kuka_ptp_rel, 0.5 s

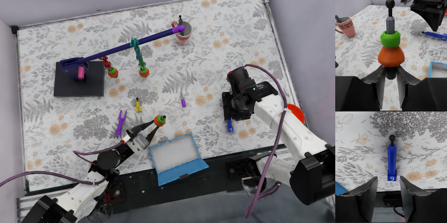R joints 11 84 52 -56 -1 18, 201 -252 56, 4 2 -100, -12 -99 -2, 37. L joints -44 78 9 72 17 7, 219 31 140, 49 -87 4, -86 -49 -14, 18. Camera 116 9 883, 18 -3 -98, -18 -98 0

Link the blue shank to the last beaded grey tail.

R: PTP_REL {A1 0.01, A2 -0.39, A3 -0.10, A4 0.08, A5 0.08, A6 -0.11}
R: GRIP(38.1)
L: PTP_REL {A1 0.00, A2 0.00, A3 0.00, A4 -0.07, A5 0.00, A6 0.00}
L: GRIP(0.0)
